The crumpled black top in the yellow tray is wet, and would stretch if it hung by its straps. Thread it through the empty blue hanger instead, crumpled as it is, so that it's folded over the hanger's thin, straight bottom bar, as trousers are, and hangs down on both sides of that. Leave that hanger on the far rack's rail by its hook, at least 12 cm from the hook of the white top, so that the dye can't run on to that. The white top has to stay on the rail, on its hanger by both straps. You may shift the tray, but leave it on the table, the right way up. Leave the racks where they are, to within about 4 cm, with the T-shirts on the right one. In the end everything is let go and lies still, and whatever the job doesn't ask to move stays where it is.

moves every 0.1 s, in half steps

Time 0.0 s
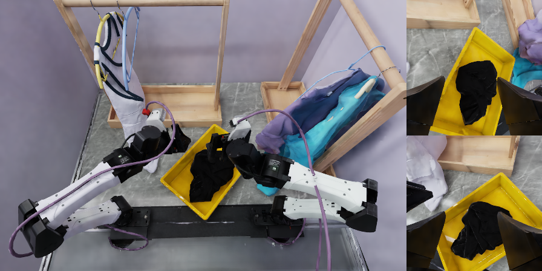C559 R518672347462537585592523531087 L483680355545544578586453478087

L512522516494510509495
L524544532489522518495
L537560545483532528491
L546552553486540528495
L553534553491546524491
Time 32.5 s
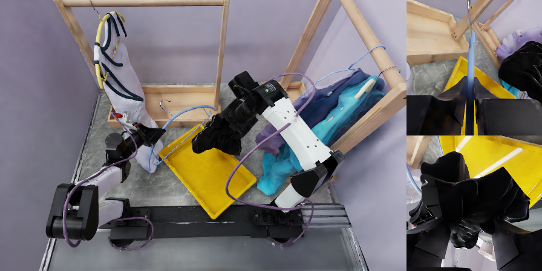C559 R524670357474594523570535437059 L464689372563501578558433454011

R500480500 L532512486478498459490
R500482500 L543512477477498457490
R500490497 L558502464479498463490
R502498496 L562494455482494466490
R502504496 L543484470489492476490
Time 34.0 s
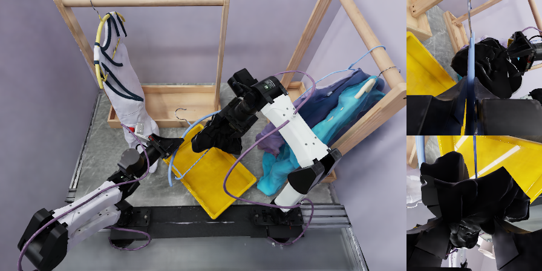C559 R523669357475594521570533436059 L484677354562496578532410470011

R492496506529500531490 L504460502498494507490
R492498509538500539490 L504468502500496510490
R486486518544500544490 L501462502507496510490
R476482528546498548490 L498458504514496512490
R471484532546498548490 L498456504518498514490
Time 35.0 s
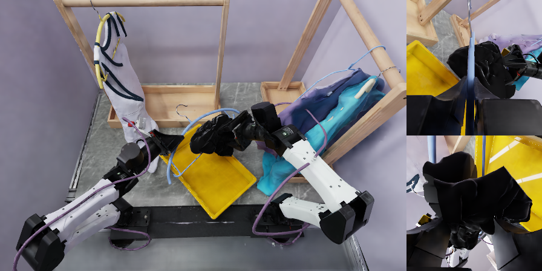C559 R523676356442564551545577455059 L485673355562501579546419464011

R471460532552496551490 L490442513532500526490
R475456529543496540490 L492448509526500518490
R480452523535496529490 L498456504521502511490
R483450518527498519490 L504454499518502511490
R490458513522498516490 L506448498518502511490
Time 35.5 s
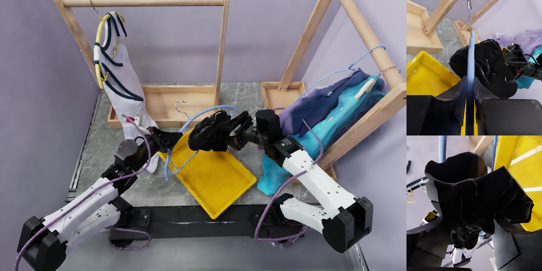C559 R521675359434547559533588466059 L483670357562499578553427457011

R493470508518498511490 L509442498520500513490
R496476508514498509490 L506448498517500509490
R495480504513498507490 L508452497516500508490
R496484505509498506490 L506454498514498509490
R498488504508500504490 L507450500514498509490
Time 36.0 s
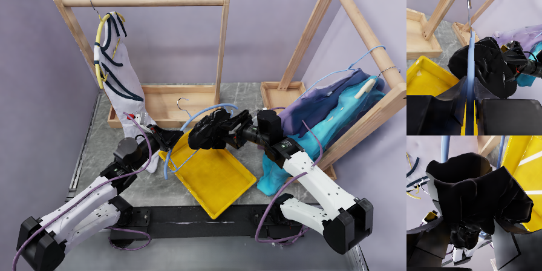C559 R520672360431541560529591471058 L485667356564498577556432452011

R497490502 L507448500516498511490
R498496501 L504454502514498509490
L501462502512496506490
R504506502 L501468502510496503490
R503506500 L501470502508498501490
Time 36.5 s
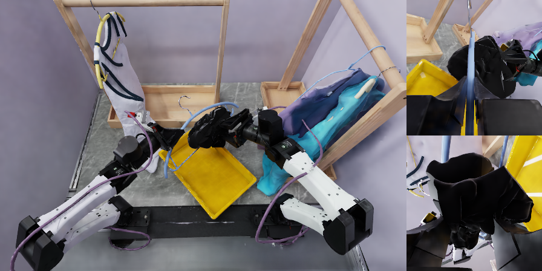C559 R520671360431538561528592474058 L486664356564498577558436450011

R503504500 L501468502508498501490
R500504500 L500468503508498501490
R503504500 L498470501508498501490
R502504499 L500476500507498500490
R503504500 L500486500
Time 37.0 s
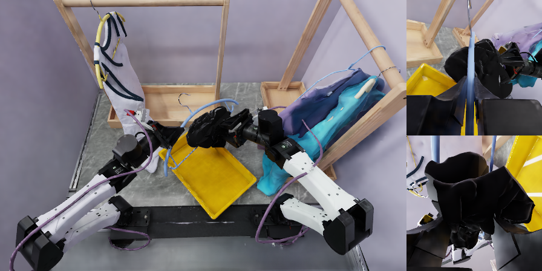C559 R520671360431538561528592474058 L486661356563496577559438449011

R502504499 L499494498
R502504499
R499504498
hold
hold
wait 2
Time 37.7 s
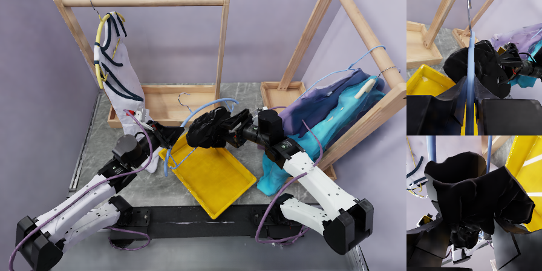C559 R520671360431538561528592473058 L486660356563496578559438448011

hold
hold
hold
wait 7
L514490492508500511490
L526480485520500523490
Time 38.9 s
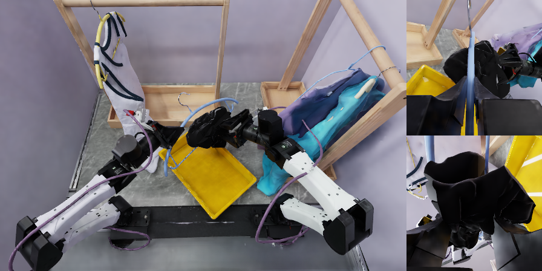C559 R520671360431539561528592473058 L486660355563495578560440447011

R500500500499500498490 L535472481529500531490
R502500499 L538468484534498537490
R502500499496500495490 L535472486534496542490
R500498497496498495490 L538470484534496542490
R499494498496498495490 L538472484537496542490
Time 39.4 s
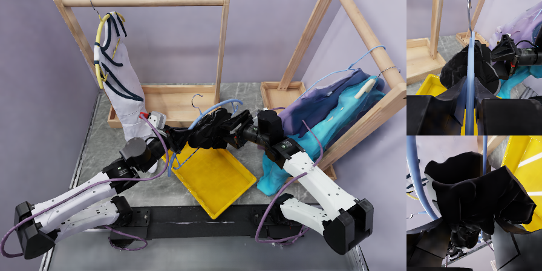C559 R520673360433542561529591470058 L494656351565495575570467437011

R499488498496498495490 L538470484538496539490
R497486500 L534462482538498539490
R497484500 L533454480539498538490
R497486500503496498514 L520460487529498525490
R497488500502496499513 L510468493518498514490
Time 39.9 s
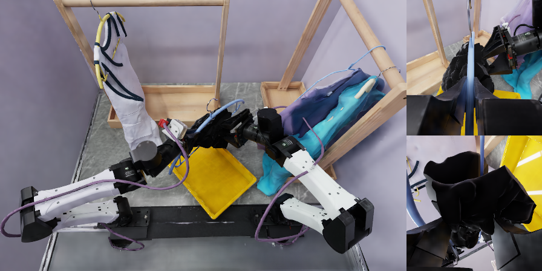C559 R521671360434543561530590469063 L501653347567496574574497433011

R497494500500496497512 L502476499511498504490
L503478500506498501490
L504480499
R499500496 L504480499
L503482498
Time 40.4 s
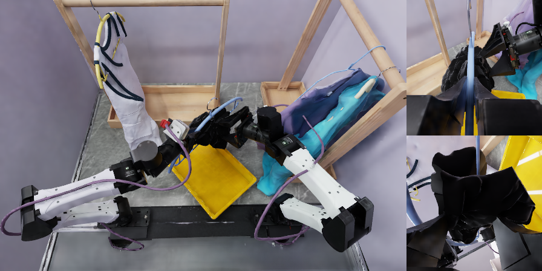C559 R520671361433544560532590470070 L501651347566495575575501434011

R486482495510508497500 L501468494502490496490
R472464493518516494500 L498456491500478497490
R462446494527526492500 L496444495500468497490
R464432499531534494500 L493438500500460497490
R471430512530540497500 L489436508499456496490
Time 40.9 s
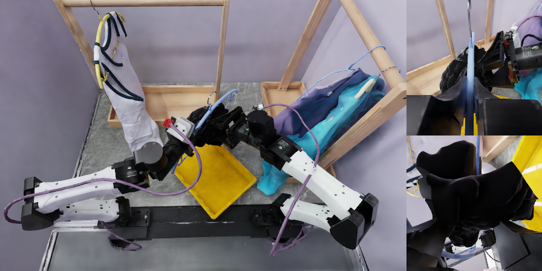C559 R513664357439539569536591480070 L502642345555494583584504445011

R477434520530544500500 L485436514499454496490
R477430530528544501500 L481430525499454496490
R474430535528542504500 L479428531499454496490
R476428544521534504500 L476424541499460496490
R476432548516524505500 L477426545499466496490
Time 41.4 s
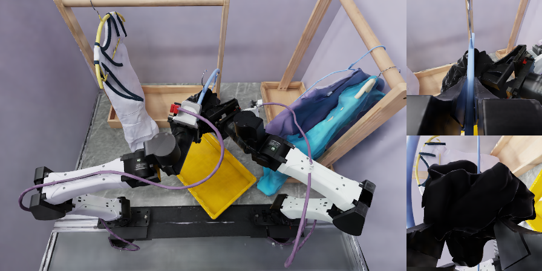C559 R507648361454524585532594490070 L500627350530493595596504471011

R476438554511514502500 L478432554499474496490
R475446559510508500500 L483440563498478497490
R475460567506504498500 L489452571497484500490
R477470568504502495500 L494462575497488502490
R474478568501498494500 L497470578497492502490
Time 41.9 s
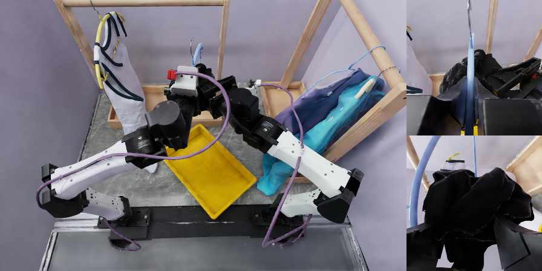C559 R503633375460516590527596495070 L495612363512491599599501488011

R472482569500496493500 L499474578497496502490
R478498544498494491500 L507490555
R481506537497492492500 L510498553495506504490
R483510533496492491500 L512502549495508504490
R482502539495494494500 L511496554497508502490
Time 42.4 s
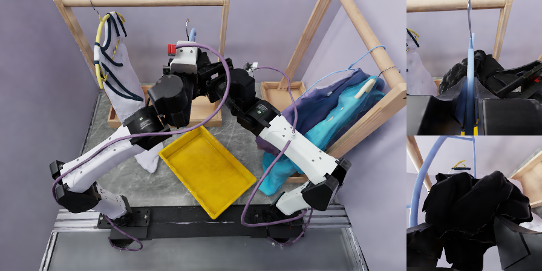C559 R501628387461514591527596497070 L493606374507491599600502493011

R482510526495494494500 L512502542496508501490
R483516521495494494500 L513508533496508501490
R487516515495494494500 L515510529496510501490
R486512518495494494500 L513506533496510498490
R485512517496494495500 L511506532496508498490
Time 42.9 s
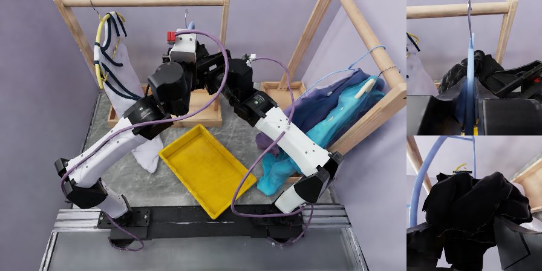C559 R500626392460514591528596497070 L492604380506491599600502494011

R485514514495494496500 L513508527496508498490
R486516511494494495500 L514508525496508498490
R486514511494494495500 L514508525496508498490
R487514513495494496500 L512508526496508498490
R488516507496494495500 L513510520496508498490
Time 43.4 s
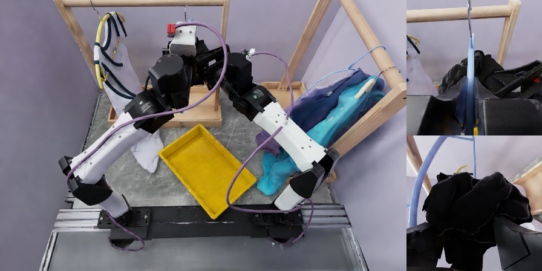C559 R500625396460515590528596497070 L492603384506492599600503494011

R488520501496496495500 L514514515496508498490
R488520497496496495500 L513514510498508497490
R488518497495496496500 L512512509498508497490
R488518497495496496500 L512512509498508497490
R488518497495496496500 L510512507498508497490
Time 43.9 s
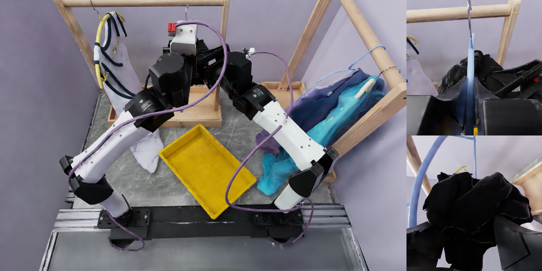C559 R500625396460515590529596496070 L492604385507493599600503493011

R489518496496496498500 L512510506498506497490
R491514494496496498500 L511510504498506497490
R491512494 L510506503
R491512494 L510506503
R491510494 L508504501
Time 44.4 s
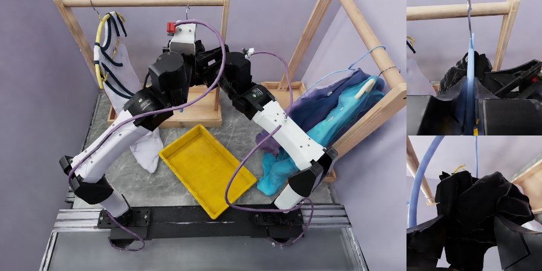C559 R500626396460516590530595496070 L492605385509494599600502491011

R492508496 L507504500
R492508496 L507502500
R493508498 L506502501
R493508498 L504502502
R493508498 L504502502
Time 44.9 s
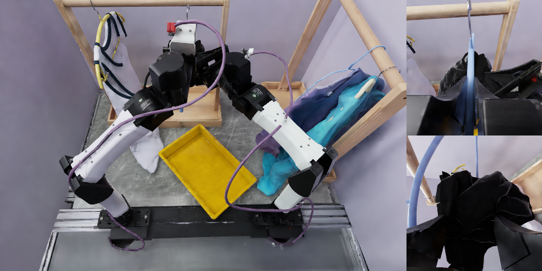C559 R499626396460517590530595495070 L493605385509494599600502491011

R495508496
R495506496
R496506498
R496504498
R496504498
R496502498
R496502498
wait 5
R500498513 L500494513506500498490
R501494527 L501492527509500498490
R502490539 L500488540509500498490
R506480548 L504480545508502497490
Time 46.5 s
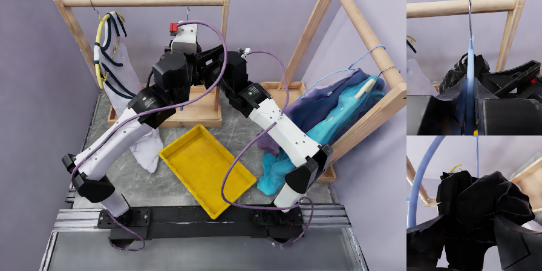C559 R498629400459519589531595494070 L492608390507494600600504494011

R512474546 L507474542506506495490
R517466542 L506464538508506494490
R518460539507498502500 L504460532508508494490
R515462539507498502500 L503460530508508494490
R516466541507498502500 L501466532506506495490
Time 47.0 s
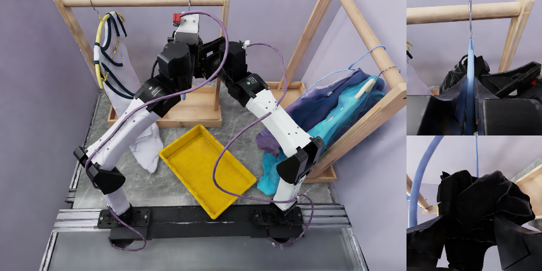C559 R498628409460519589530595493070 L493607400506493600600503494011

R516472543 L504472532505506496490
R517478542 L505476534503506498490
R519478541 L507478532503506498490
R522480539 L510480530503506498490
R524480537 L512480529502506496490
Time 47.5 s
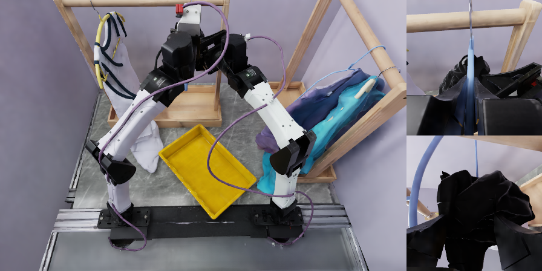C559 R500628418460518590528596493070 L495607409506492599600503494011

R528490534 L517490525502506496490
R531498531 L520500523500506497490
R537504525505498496500 L522504516502506496490
R538504524505498496500 L525504513503506498490
R533500520506500498500 L519500508
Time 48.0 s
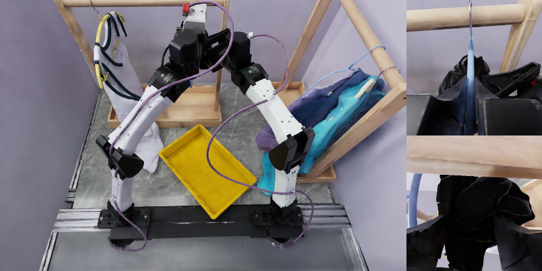C559 R504632423459521589529595491070 L499610414508493599600503492011

R537494515508500497500 L522496503
R537488512509500498500 L520488497
R538486511509500498500 L523488497
R538486506508502497500 L521488494
R540488502506504495500 L522490493
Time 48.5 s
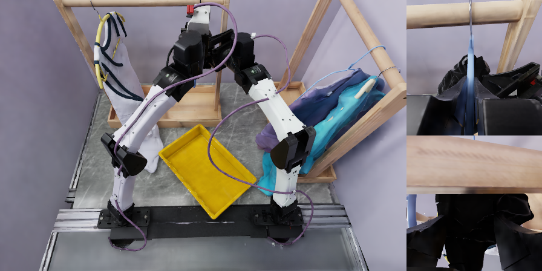C559 R506633426457519588528596493070 L501612416508492599600502492011

R539490498506504495500 L524490489
R543490500505504494500 L528492491
R544492499505504494500 L531494491
R539492498504502495500 L527494489
R532492496504502495500 L520494487
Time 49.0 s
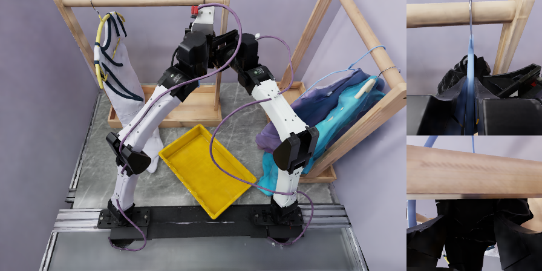C559 R510634426458518589527596494070 L504612417508491599600501492011

R526490495502502493500 L516494488
R524490495502502493500 L510492487
R524490495502502493500 L512492486
R524490495502502493500 L510492487
R524490495502502493500 L510492487
R522490496502502493500 L510492487
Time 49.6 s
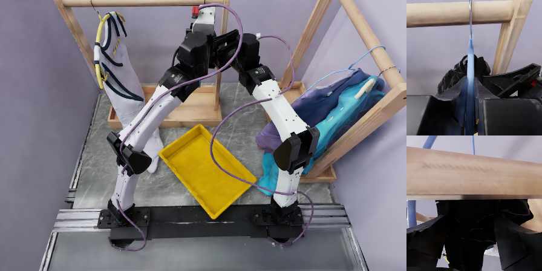C559 R511634426457518589528596494070 L505612417508491599600501492011

R519490495504502495500 L510492487
R516490498 L506492488
R512490499 L502492489
R506490501 L496490491
R504492502 L494490492
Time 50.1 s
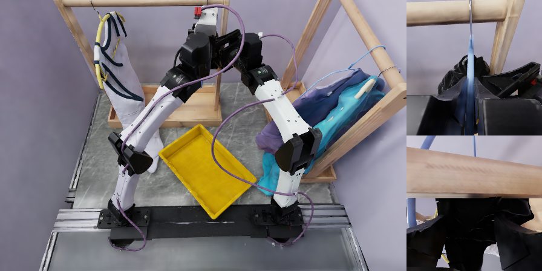C559 R512634425457519588531595494070 L507612416509491599600501491011

R504490502 L494490492
R505492504 L495492494
R505492506 L496492495
R505492506 L496492495
R505492506 L496492495
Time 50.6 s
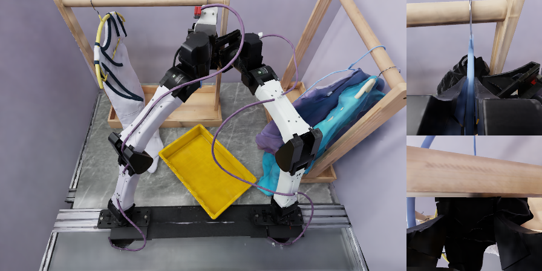C559 R512634425457519588531595494070 L506612416510491599600502490011

R505492506 L496494495
R504492505 L496496498
R504492505 L496496498
R504492505 L496496498
R504492505 L496496498
R502494503 L496496498
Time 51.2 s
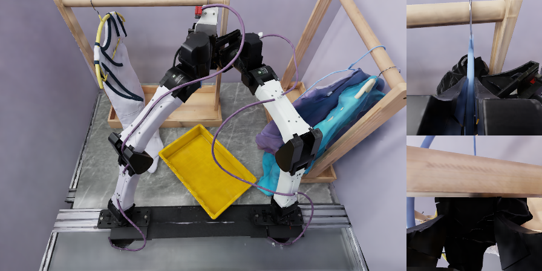C559 R512633425457519588531595495070 L507612416510491599599502490011

R502494503 L496496498
R502494503 L494498499
R502494503 L496498501
R501496502 L496498501
R501496502 L496500501
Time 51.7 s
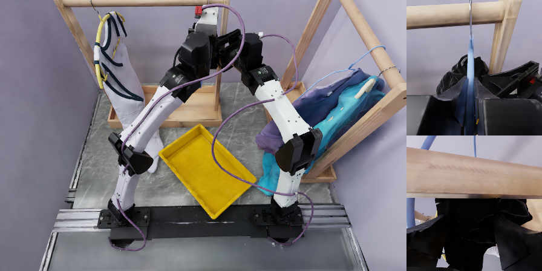C559 R512633425457518589530595495070 L507611416510491599599502490011

L496500501
L496500501
R506496488
R512494476
R518492464 L497500500
R522490456 L496500501
R522488453 L494500502
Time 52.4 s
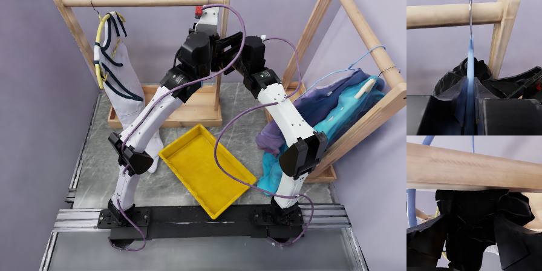C559 R514633421458518589530595495070 L507611415511491599599501490011

R522484453 L494502502
R526484442 L493502500
R533484432 L491504502
R541496421 L492504503
R544504419 L492504503
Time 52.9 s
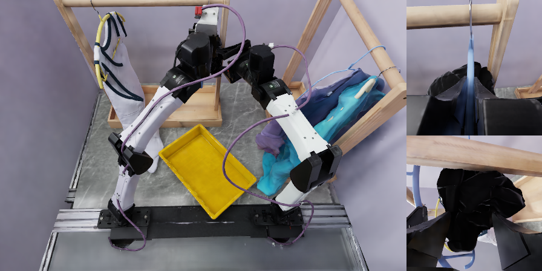C559 R520633409459519589531595494070 L508611415511490599599501489011

R537508434 L494504502
R535516441 L496504501
R533524445 L497504500
R536536445 L496504501
R526518462 L497504500
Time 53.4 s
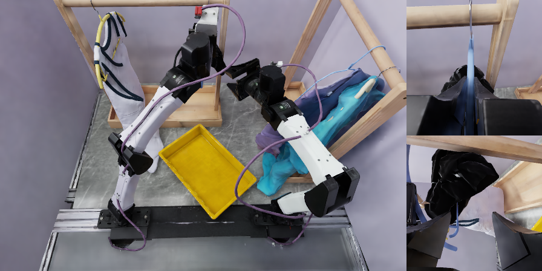C559 R527641396458521589531595492070 L508611415511490599599501489011

R521506469505498504500 L497504500
R518504474505498504500 L497504500
R519518473 L497504500
R519516475 L497504500
R515508481 L497504500
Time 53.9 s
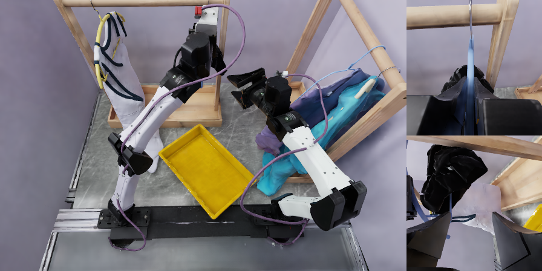C559 R530644390458519589530595493070 L507611415511490599599501489011

R511504484 L498504501
R510506487
R509506488
R510506490
R509506488
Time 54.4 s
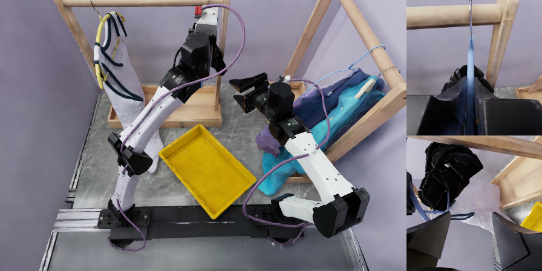C559 R532646387458519589530595494070 L507611415511490599599501489011

R507504492
R505500496
hold
hold
hold
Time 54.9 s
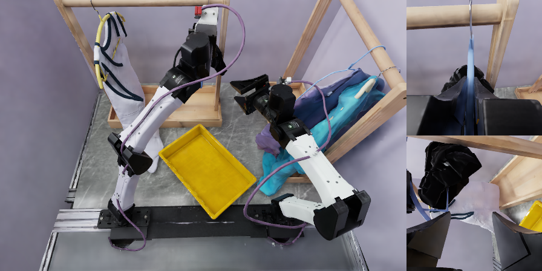C559 R533646386458518589530595494070 L507611415511490599599501489011

hold
hold
hold
hold
hold
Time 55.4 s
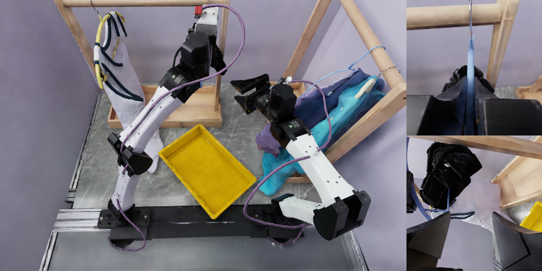C559 R533645386457518589529596495070 L507611415511491599599501489011

hold
hold
hold
R502492519500500500460
R502478536500500503460
R500466553498500504460
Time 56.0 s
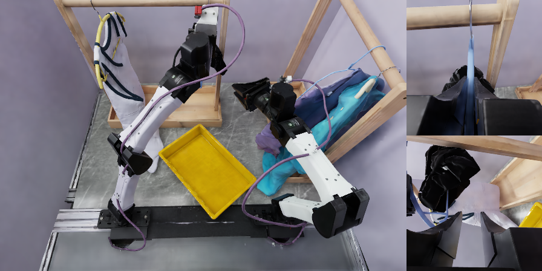C559 R534646389458519589529595494029 L507611415511491599599501489011

R498448560499498506480
R497440555500496507486
R499446551499496508500
R496458548496496508500
R495466546493496508500
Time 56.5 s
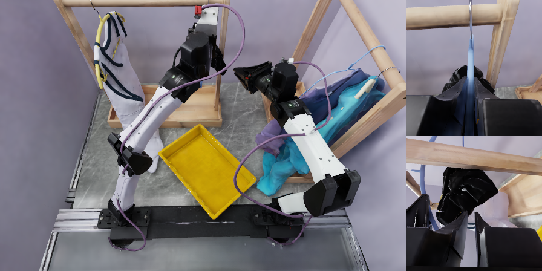C559 R534636401457514589525597497012 L507611415511491599599501489011

R493474543492496506500
R494476538492496506500
R491484537492498506500
R486490538492498503500
R482504536492498503500
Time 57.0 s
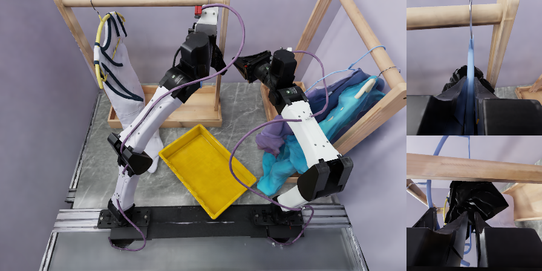C559 R533633410456514588523597496012 L507611415511491599599501489011

R480516530494498502500
R480524523494500502500
R479522519
R479520516
R475526514
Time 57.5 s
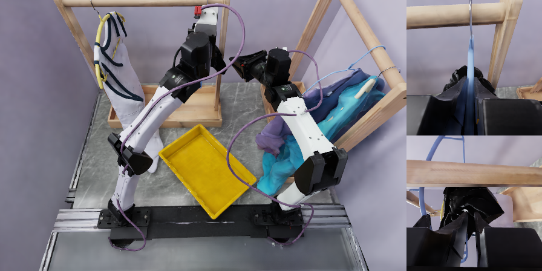C559 R531637413455516588522597494012 L507611415509491599600502491011

R478534514 L504500499
R481538515 L504498499
R483538513 L504498499
R481534512 L504498499
R480532513 L504498499
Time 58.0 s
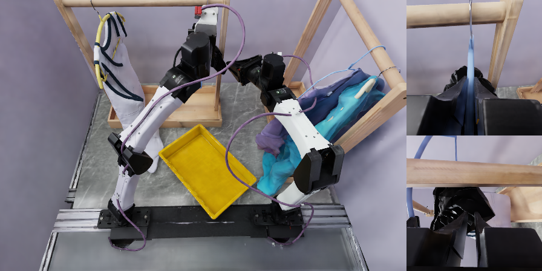C559 R529643415454516587522597494012 L507611415509491599600502491011

R477532513 L504498499
R477532513 L504498499
R478534514 L504498499
R477530513 L504498499
R478528514
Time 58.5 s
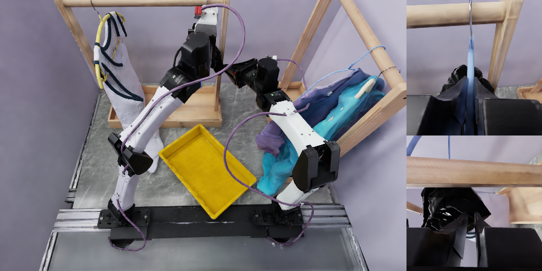C559 R526647416454516588522597494012 L507611415509491599600502491011

R478526511
R482520509
R482518509
R480518510
R477522510
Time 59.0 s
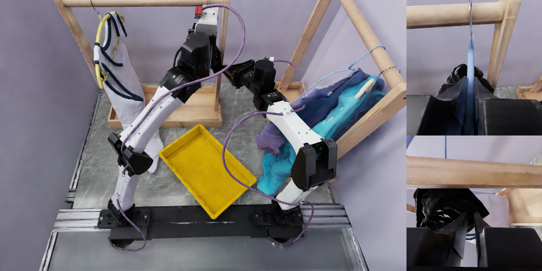C559 R524649417455515588522597495012 L507611415510491599599502490011

R479522509
R482518506
R486514505
R489512506
R491512504
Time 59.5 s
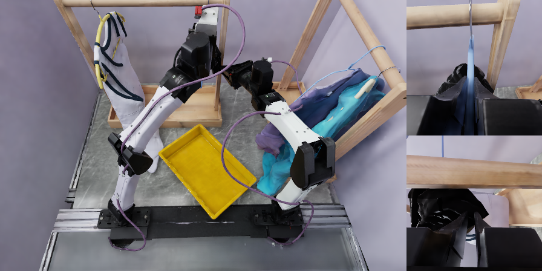C559 R523650418455515588522597495012 L507611415511491599599501489011

R490514503
R490512503
R494508502
R498504501
hold
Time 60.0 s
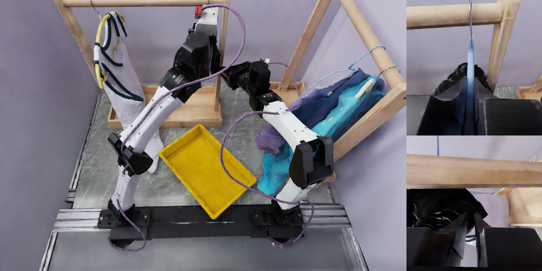C559 R522652418455516588522597493012 L507611415511491599599501489011

hold
hold
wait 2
R500500507 L495502504503498500490
R499502516 L495506506507498500490
R499504521 L493510508512498499490
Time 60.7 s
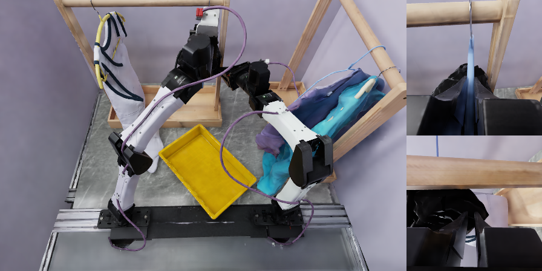C559 R521654419455517588522597492012 L508613416510488599599500490011

R499500526 L488504504514498499490
R501486524 L483500501514498502490
R503472523507498502500 L481500502512498503490
R505464519508498501500 L481500502512498503490
R506464518508498501500 L482500503512498503490
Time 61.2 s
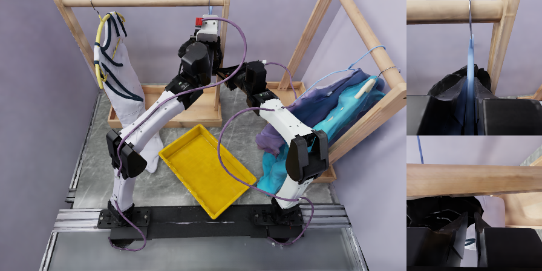C559 R521657422456520588523597490012 L508614418510479597599499490011

R505466514508498501500 L482500503512498503490
R505468514507498502500 L485500504512498503490
R503470510507498502500 L485500504512500503490
R500472510506498501500 L484502505512500503490
R500472507506496501500 L484500502510500503490
